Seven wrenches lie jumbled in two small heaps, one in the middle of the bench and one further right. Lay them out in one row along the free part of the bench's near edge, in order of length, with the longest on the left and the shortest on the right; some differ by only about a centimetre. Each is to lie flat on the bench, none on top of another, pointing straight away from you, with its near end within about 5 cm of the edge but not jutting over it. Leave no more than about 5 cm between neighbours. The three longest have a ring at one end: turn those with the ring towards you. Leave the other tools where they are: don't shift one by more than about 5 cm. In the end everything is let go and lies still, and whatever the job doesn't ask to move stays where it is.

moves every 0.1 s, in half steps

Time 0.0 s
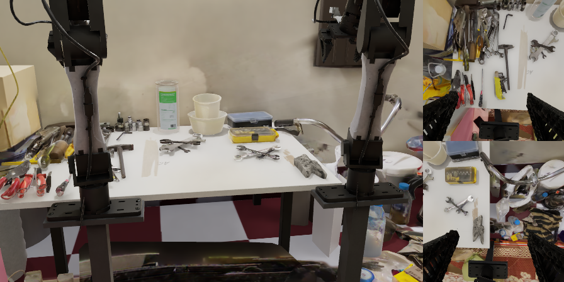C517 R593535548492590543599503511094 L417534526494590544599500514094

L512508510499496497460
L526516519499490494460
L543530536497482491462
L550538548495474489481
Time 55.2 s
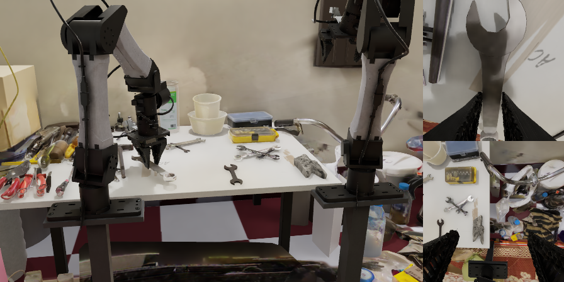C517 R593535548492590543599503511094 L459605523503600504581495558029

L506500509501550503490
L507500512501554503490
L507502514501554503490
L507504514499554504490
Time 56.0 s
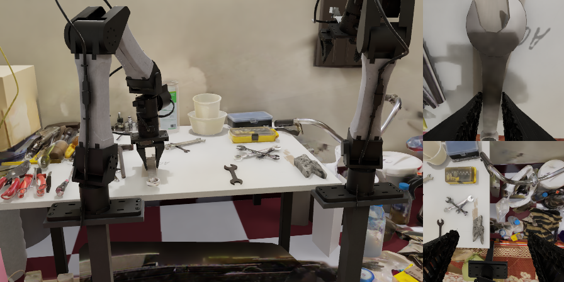C517 R593535548492590543599503511094 L459606523502600500598498519029

L506520516493516503490
L506518513495512504490
L506514513496508502490
L506508516
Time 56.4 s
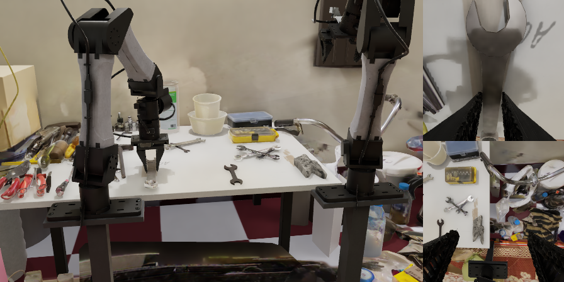C517 R593535548492590543599503511094 L459608522501600497599499514029

L506506516
L506506516
L506508513
L503506509
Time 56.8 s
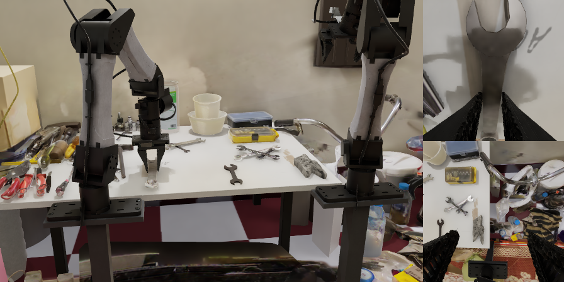C517 R593535548492590543599503511094 L460609524501600497599499513029

L504504505
L503500502
hold
hold
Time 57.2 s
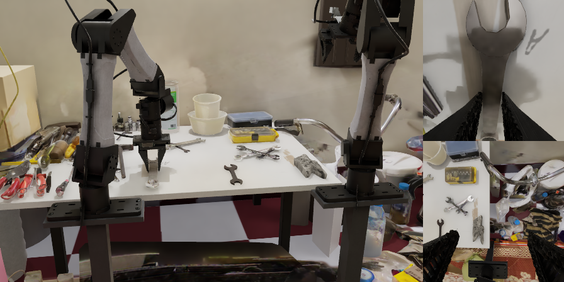C517 R593535548493590543599503511094 L460609524501600497599499513029

hold
hold
L499502502500498500519
L499500502500498500519
L500500500500498500514
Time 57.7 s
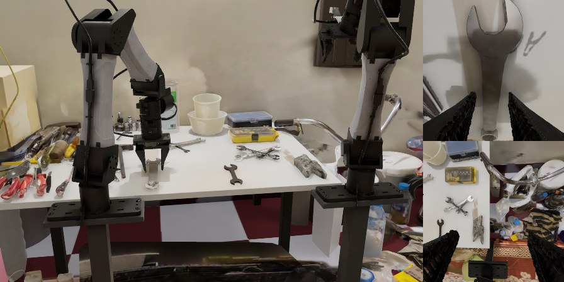C517 R593535548493590543599503511094 L460609525501600497599499513046

L499504497
L498492496503498499500
L498478496507498497500
L498450499512500496491
L501422503519502493491
L508420527519516493495
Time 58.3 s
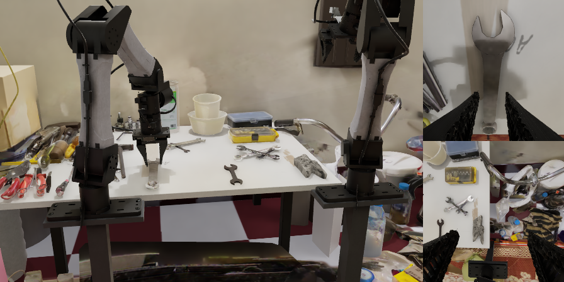C517 R593535548493590543599503511094 L461603526503600503599497512038

L515430553516530494500
L512458547509528497500
L513484549506534499500
L516504549501542503500
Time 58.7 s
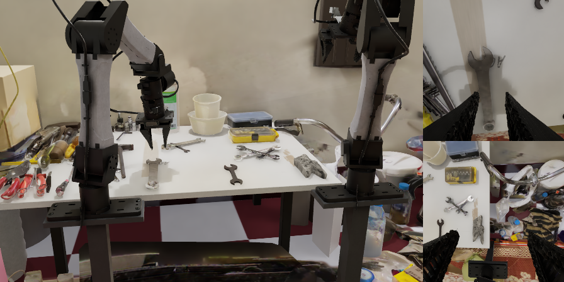C517 R593535548493590543599503511094 L464595535505599510600495498038

L521506569502548501500
L524500583507552500500
L523498585508554498500
L521498584508556498500
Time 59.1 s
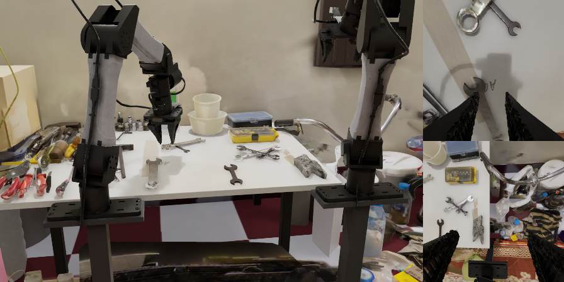C517 R593535548493590543599503511094 L469596548507599511596496474038

L520500583508556498500
L518502581507556500500
L518502581507554500500
L518504581507554500500
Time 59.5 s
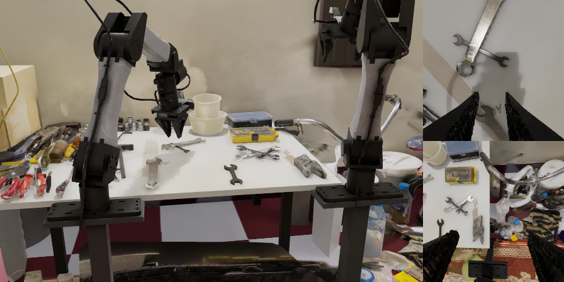C517 R593535548493590543599503511094 L473595563510598514586499449038

L518504579506554502500
L515504572506550502500
L506506545502538501500
L503508535500534500500
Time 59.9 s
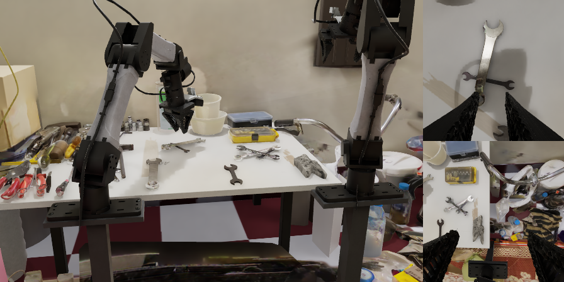C517 R593535548493590543599503511094 L477595575512598516573502431038

L501510532500530500500
L502510537500526500500
L500516529500522500500
L498520521497518501500
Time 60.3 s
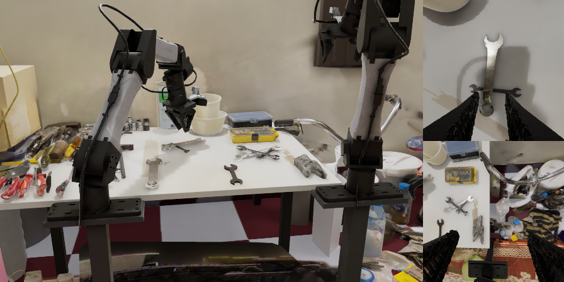C517 R593535548493590543599503511094 L479596580513598516564505423038

L497520515496516499500
L496518514497512498500
L495520511497510498500
L493524507494508498500
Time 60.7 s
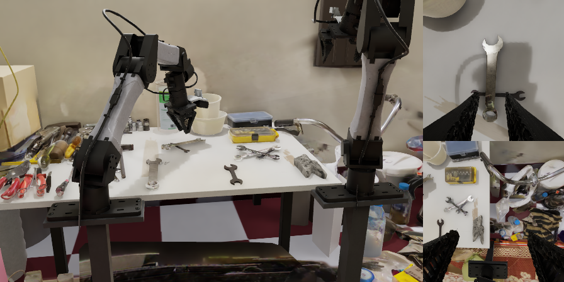C517 R593535548493590543599503511094 L480598582513598515559504419038

L493524510494506498500
L493524507494504498500
L491518503
L492512502
